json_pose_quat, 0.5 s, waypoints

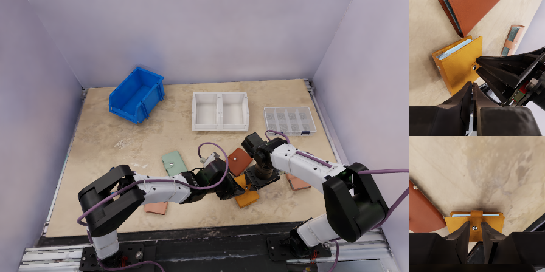R 212 -180 37, 5 -10 -99, -93 -38 -1, 19. L 190 -133 51, 29 -67 -68, 27 -63 73, 0. Camera -90 3 864, 54 -2 -84, -5 -100 -1
{"right": {"position": [0.212, -0.180, 0.037], "rotation": [0.027, 0.828, -0.558, 0.047], "gripper": 0.019}, "left": {"position": [0.190, -0.133, 0.051], "rotation": [0.390, 0.898, 0.189, 0.082], "gripper": 0.000}}

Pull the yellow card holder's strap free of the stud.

{"right": {"position": [0.201, -0.199, 0.047], "rotation": [0.050, 0.833, -0.547, 0.065], "gripper": 0.000}, "left": {"rotation": [0.387, 0.898, 0.190, 0.084]}}
